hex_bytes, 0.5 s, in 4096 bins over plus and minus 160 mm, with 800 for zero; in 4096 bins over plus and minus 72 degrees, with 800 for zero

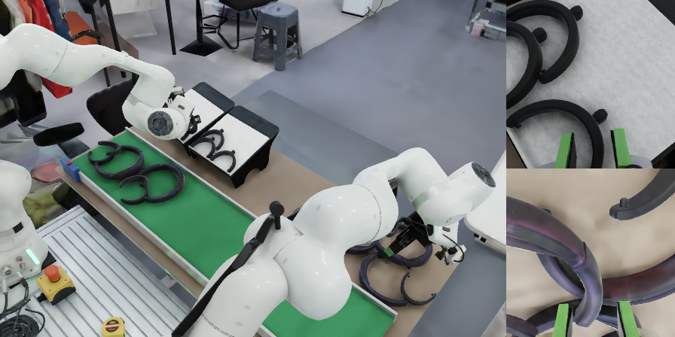R 378 984 756, -35 93 14, -70 -16 -70, 31. L -236 941 1257, 5 60 80, 96 -26 13, 25. Camera 1051, 0 67 74, 100 0 0

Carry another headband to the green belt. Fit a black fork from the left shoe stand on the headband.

8397FE9238008008009CD7878058B8800800800AF6
